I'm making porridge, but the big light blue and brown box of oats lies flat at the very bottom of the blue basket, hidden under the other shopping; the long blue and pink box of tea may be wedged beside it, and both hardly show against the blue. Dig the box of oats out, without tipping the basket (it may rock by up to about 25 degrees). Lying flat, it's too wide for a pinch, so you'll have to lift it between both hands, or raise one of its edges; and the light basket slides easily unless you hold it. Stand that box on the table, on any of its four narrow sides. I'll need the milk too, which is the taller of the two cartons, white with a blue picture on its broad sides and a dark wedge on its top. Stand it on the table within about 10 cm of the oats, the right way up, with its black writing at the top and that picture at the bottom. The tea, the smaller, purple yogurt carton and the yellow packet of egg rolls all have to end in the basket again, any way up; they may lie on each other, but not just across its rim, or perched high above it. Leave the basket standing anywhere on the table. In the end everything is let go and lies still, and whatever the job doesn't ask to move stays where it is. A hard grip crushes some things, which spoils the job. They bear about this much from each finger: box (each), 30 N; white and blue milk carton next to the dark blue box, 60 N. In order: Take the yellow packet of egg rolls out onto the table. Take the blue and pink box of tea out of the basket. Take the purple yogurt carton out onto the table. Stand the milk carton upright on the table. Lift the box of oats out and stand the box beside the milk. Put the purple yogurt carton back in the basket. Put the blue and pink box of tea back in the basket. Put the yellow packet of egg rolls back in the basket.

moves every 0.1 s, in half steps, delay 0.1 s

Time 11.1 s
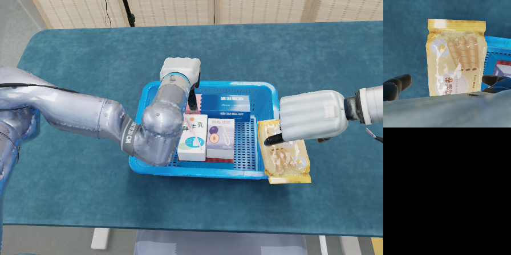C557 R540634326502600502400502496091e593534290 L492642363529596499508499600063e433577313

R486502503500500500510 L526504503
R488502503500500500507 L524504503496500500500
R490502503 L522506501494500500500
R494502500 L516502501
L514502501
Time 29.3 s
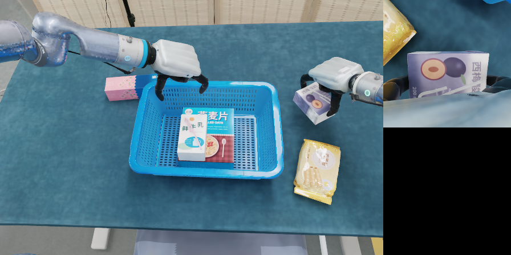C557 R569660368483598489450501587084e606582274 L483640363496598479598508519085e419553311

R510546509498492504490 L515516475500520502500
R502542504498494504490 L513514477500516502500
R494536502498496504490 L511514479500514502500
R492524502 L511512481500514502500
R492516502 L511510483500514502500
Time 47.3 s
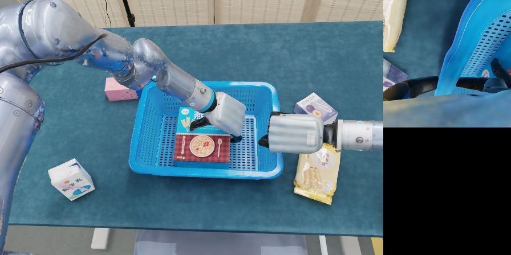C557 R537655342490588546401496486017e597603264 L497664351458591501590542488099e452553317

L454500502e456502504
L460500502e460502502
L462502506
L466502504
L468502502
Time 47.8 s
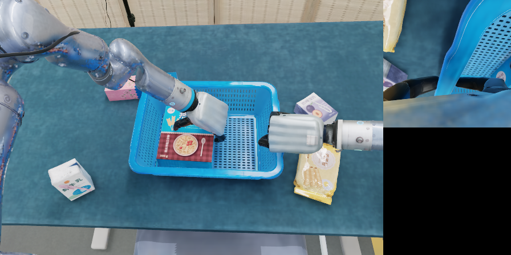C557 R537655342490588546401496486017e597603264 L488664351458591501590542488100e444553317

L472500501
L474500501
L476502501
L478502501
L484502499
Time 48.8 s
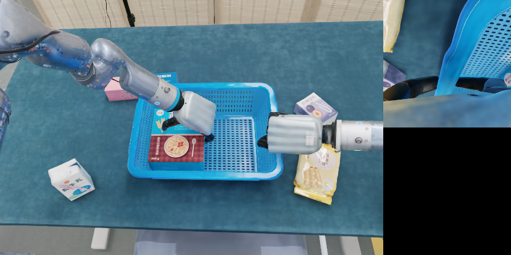C557 R536655341489588545401496485017e597603264 L482664351460591500591540488101e439552317

R504500502 L480504505
R506500504 L480504507
R506502504 L482506507
R506502504 L482506507
R506500504 L482506507
R506500504 L482506507
R506500504 L482506507
R506500504 L482504507
R506500504 L484502507
R506500504 L482494507502498500500
R506500504 L480484507
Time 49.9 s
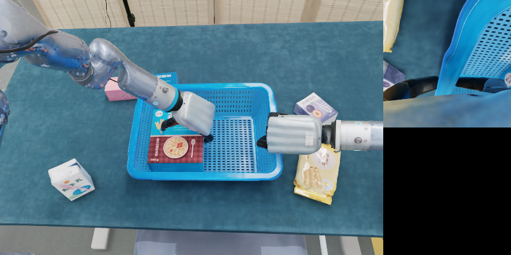C557 R536655341489588545401496485017e597603264 L482663351460592500591539488101e437550316

R506500504 L476468507502496494500
R506500504 L474456507502496492500
R506500504 L472448505501494488500
R506500504 L472444505503496486500
R506500504 L462448506503494486500
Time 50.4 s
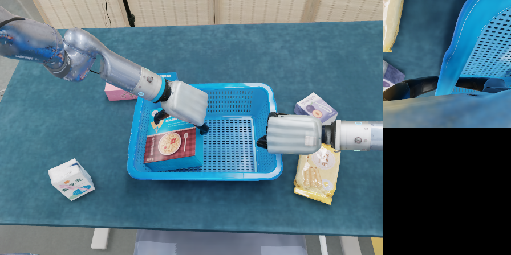C557 R536655341489588546401496485017e597603264 L479651351470595500595530489101e429545314

R506502504 L456452506503492486500
R506502504 L444462507501492486500
R506502504 L434468507501492488500
R506502502 L426482508503494490500e434512471
R508502502 L418492510503494490500e436522471
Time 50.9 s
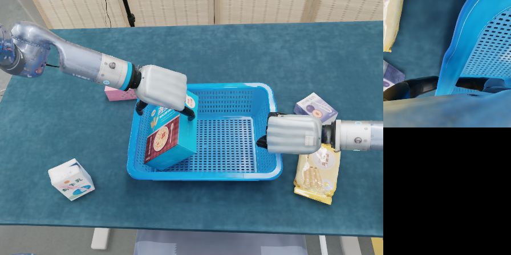C557 R536655342489588546401496485017e597603264 L471640351486599499599514493102e417543309

R508502502 L412504510504492492500
R506502502 L422504506504492492500
R506502502 L434498505504494494500
R506502502 L446490505502496494500
L480482501
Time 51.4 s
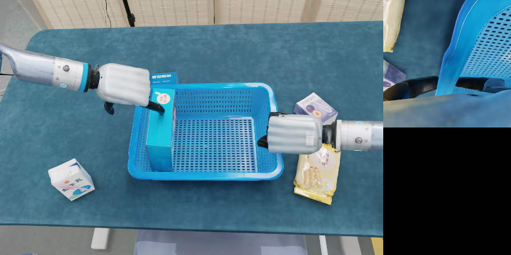C557 R537655342490588546401496486017e597603264 L453638353493600501600507497102e407547304

L510478497502500496500
L528484499502502498492
L534490504504502500492
L534498502502502500492
L532500500
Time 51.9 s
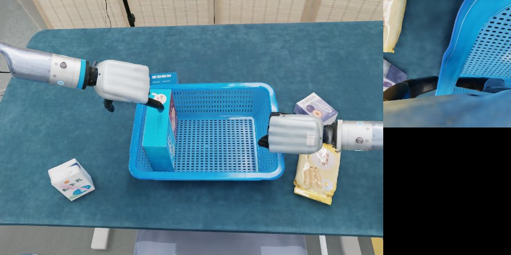C557 R537655342490588546401496486017e597603264 L458636352494600502600506496095e407545303

L526502501502500498495e498504500
L526502501e496506498
L520504501502502500495
L518504499
L514500499
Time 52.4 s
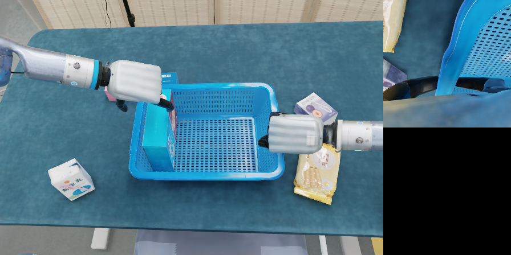C557 R537655342490588546401496486017e597603264 L464637352495600503600506495087e407546304

L514500499
L514500501
L516500501
L516500501502502498500
L514500501
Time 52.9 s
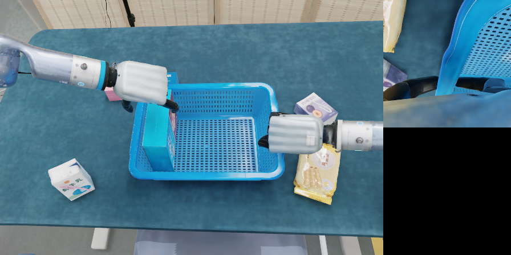C557 R537655342490588546401496486017e597603264 L467637352495600504600505494087e408546305

L512500501
L506498502
L504498502
hold
hold
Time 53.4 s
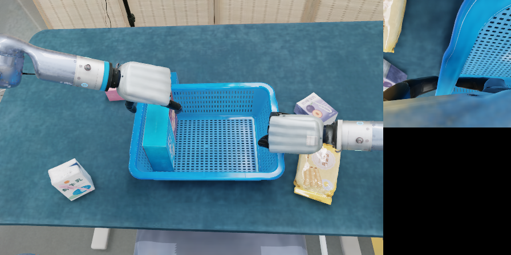C557 R537655342490588546401496486017e597603264 L468637352495600504600505494087e408547304

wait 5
L500510498506498500500
L498520496512496497500
L494534492518492497500
L492544492522490497500
L493538488516490495500
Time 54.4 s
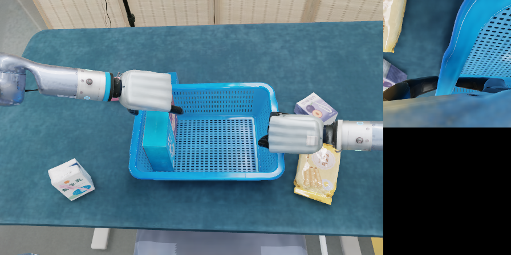C557 R537655342490588546401496486017e597603264 L468643351497598520600504498087e403551301

L494528492510492496500
L496514496504496498460
L498506498500498500460
L498500500500500500460
L500500500500500500460
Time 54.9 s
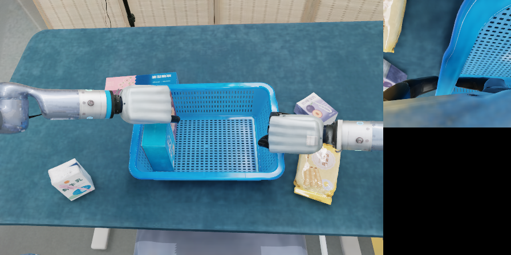C557 R537655342490588546401496486017e597603264 L468646350497597523600503500047e399555298

L500500500500500500460
L498500500500500500460
L500482498
L500466500
L500438502
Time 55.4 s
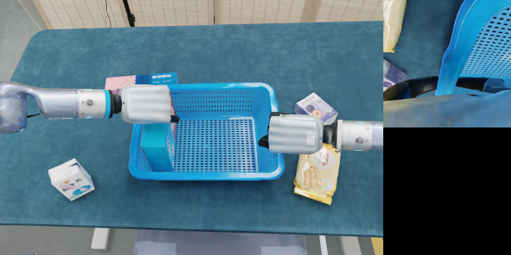C557 R537655342490588546401496486017e597603264 L467643350497597523600503500047e399552297

L502416504
L504424504e493448480
L502444504e493466482
L500474500
L498490502
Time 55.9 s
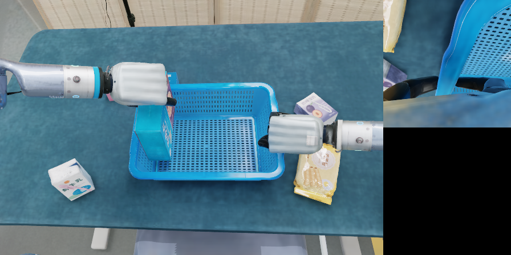C557 R537655342490588546401496486017e597603264 L467629350497597523600503500047e398542294

hold
hold
R500500500500500500533 L500490496500500498490
R500500500500500500533 L500482494
R500500500500500500523 L499464486500500494490
R498498500500500500506 L497450482500500492490
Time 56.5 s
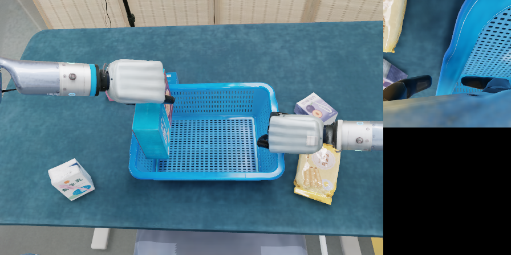C557 R537655342490588546401496486040e597602264 L467626349498597523600502500047e397539292

R498490500 L485446479500500492490
R500482500 L475450477
R504468502500502500500 L459468476498494502490
R508456506498506502500 L449480477498492506490
R525460517496514504500 L437492477499490510490
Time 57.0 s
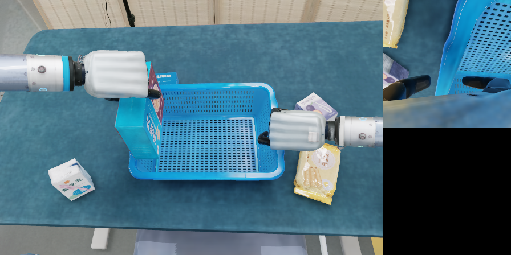C557 R538649342491589545401496488040e599601262 L459616343498597523600501503047e395530283

R537470524492522504500 L433498475499488512490
R548482530488532507500 L433502475499488512490e490478454
R552488533488536509500 L435504477499488510490e492482456
R556496535486536509500 L443516479500486508490
R554498535486536507500 L455530478500484504490
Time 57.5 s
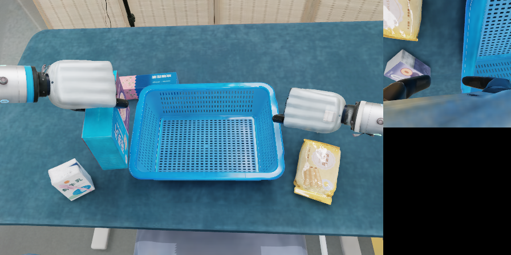C557 R551645350496594535402489519040e602599258 L442618337486597522598511514047e392527273

R546504534486536507525 L467548478498480498490
R542512532486536505525 L475560481500478494490
R538520530484536505537 L481566479500478492490
R536524530486536505527 L481566479498478492490
R531526528486534505528 L485560481498480492490
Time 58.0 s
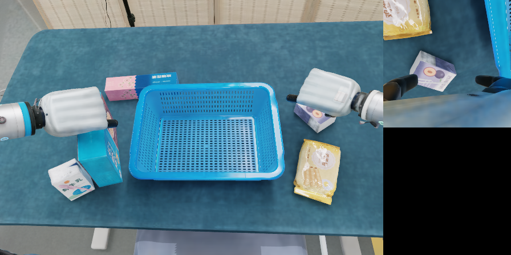C557 R561650358500598522415489551087e603599257 L436633333486597520595507531047e386536268

R527526527486532505518 L489556485500482492490e472568463
R523524525490526503510 L493550488500486494490e478566467
R519524523492522500500 L492546492500490498490
R515524517492520502500 L494540496
R513522517492518500500 L498536498
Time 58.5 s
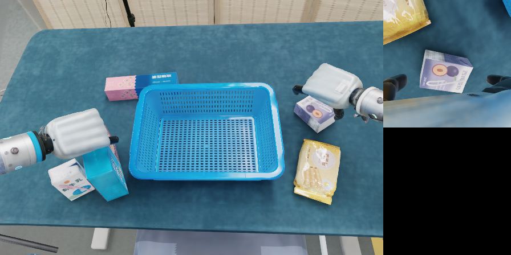C557 R566655363501599513427491568098e603598258 L434643331487597519592504539047e382548263

R511520515494516500500 L500524498
R511516515496514500500 L502514498
R511516511494512500500 L500506500502500498524
R508514510494510500500 L500504498500500498524
R506512510496510500500 L500500498500500500520
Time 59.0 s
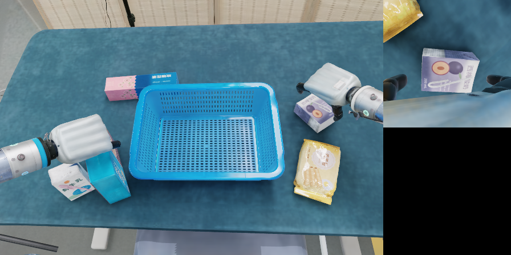C557 R569660367501600507437495577098e604596262 L434647331488597519592503539057e382552263

R506512510496508500500 L500502498500500500506
R506508508498506500500 L500486498
R504506506498506500500 L498472498
R502506504 L500468500
R500504504500502500500 L500476500
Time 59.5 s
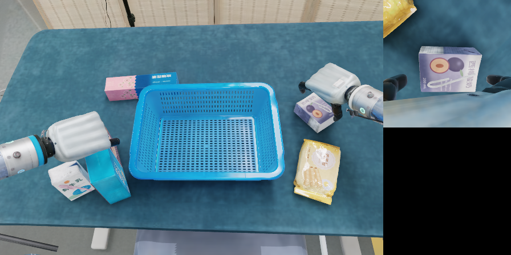C557 R571662368501600505442497581098e604593266 L434642330488597520592503539059e382549262

R500504502 L500480498
R498502500498502500500e504488510 L498484498
R498502500e506486510 L500484500
R498500502500502500500 L500484500
L500484500
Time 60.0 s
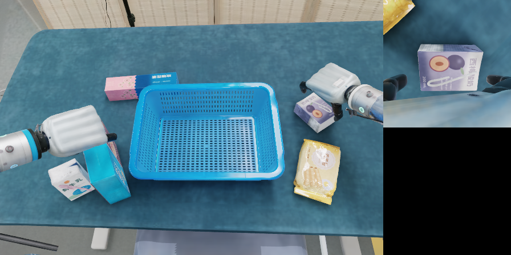C557 R571662369501600505443497582098e604592267 L434638330488597519592503539059e382545262

R500502500 L500488498
L500494498
hold
hold
hold
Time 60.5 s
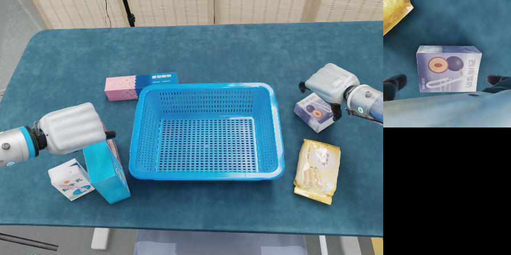C557 R571663369501600504443497582099e603594266 L434637330488597519592503539059e383543262

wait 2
R500508502
R500518502
R498532500
R498542498
R498536496
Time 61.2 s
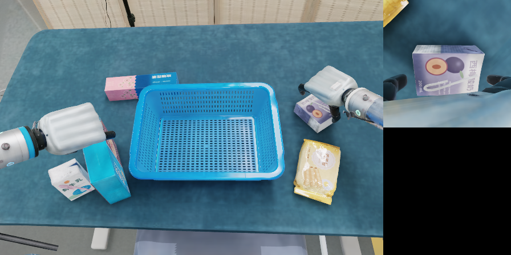C557 R571668370502600505443497582099e600598266 L434637330488597519592503539059e383543262

R496526496
R498514498498500502460
R498506498498500502460
R500502500500500500460
R498500500500500500460
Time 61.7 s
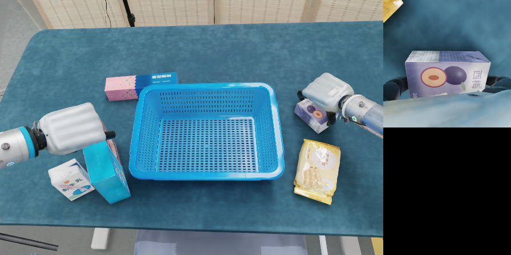C557 R571671369501600504443497582083e597602265 L434637330488597519592503539059e383543262

R500500500500500500460
hold
R498480500
R498460500
R502448504
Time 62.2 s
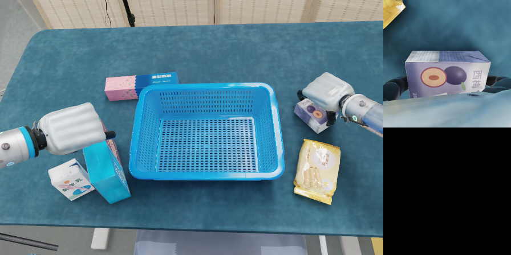C557 R570667368499600503444497583083e600598266 L434637330488597519592503539059e383543262

R506446504
R504466504
R504486504
hold
hold
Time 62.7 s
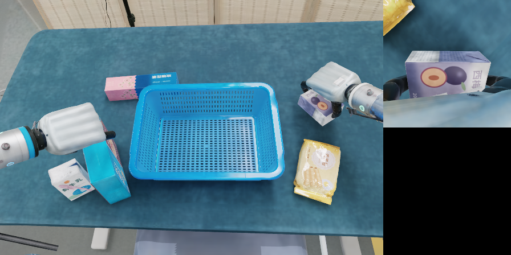C557 R571662369501600504443498582083e605591267 L434637330488597519592503539059e383543262

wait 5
R496492498500496500490 L503498510498496500500
R492486494500492502490 L505496518498490500500
R481472487500484502490 L508492538496482498500
R475460479500480504490 L511492552494474494500
R467450474502474506490 L511490564492468494500
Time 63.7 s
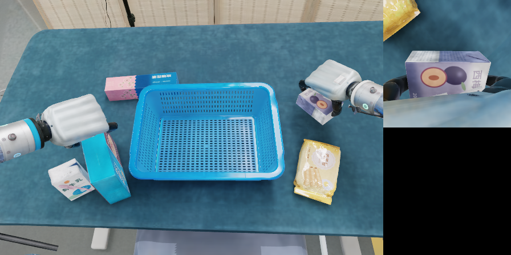C557 R567656367499600504435496576083e606590265 L435635337488598515586503550060e383549261

R467446472502472506490 L515488567492466494500
R464446470500470506490 L513492567490464493500
R463444472502470504490 L513498563490462491500
R459454472500474504490 L511506564492464490506
R453464472500474504490 L508512570496464492506e548616544
